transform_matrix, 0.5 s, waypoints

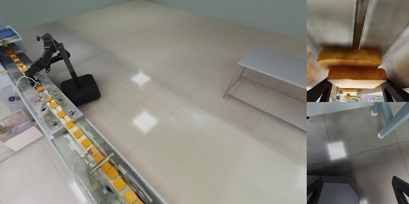R 382 -257 -192, 54 -6 -84, 6 -99 11, 99. L 415 543 37, -22 52 -83, -92 -39 0, 68. Base. Camera -151 2570 1303, -34 -60 -72, -87 50 0
right matrix: 0.838 0.057 0.543 0.382 0.106 -0.993 -0.060 -0.257 0.535 0.107 -0.838 -0.192; gripper: 0.099
left matrix: 0.329 -0.919 -0.219 0.415 -0.760 -0.395 0.517 0.543 -0.561 -0.003 -0.828 0.037; gripper: 0.068
base: 0.000 0.000 0.000

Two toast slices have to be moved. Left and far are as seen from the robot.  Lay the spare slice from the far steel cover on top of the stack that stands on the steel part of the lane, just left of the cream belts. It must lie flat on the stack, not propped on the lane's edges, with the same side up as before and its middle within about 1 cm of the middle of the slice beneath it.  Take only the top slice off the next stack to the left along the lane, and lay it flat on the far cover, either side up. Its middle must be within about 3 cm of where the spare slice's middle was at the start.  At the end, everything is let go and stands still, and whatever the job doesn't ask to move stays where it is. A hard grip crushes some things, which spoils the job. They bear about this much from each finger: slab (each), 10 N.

right matrix: 0.838 0.055 0.544 0.382 0.105 -0.993 -0.061 -0.257 0.536 0.108 -0.837 -0.192
left matrix: 0.343 -0.913 -0.223 0.423 -0.758 -0.409 0.507 0.526 -0.554 -0.004 -0.832 0.072; gripper: 0.067
